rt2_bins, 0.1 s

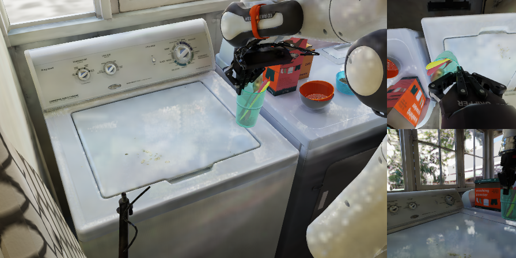R 535 -38 173, 11 4 -99, 10 99 5, 4. Camera -266 490 774, 71 -33 -62, -42 -91 0

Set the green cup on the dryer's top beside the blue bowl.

0 128 128 128 128 128 128 255
